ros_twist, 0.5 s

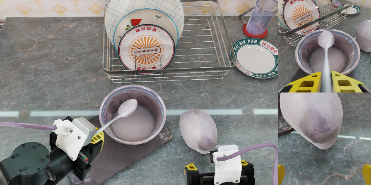R 161 -172 87, 78 3 -62, 8 -100 5, 93. L 210 102 174, 73 -58 -36, -63 -78 -3, 9. Camera -9 5 707, 52 0 -85, 0 -100 0

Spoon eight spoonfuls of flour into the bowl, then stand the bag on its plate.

right_twist: {linear: {x: 0.071, y: 0.010, z: -0.082}, angular: {x: -0.01, y: -0.28, z: -0.05}}
right_gripper: {position: 0.093}
left_twist: {linear: {x: -0.001, y: -0.002, z: 0.002}, angular: {x: -0.02, y: 0.00, z: -0.01}}
left_gripper: {position: 0.000}
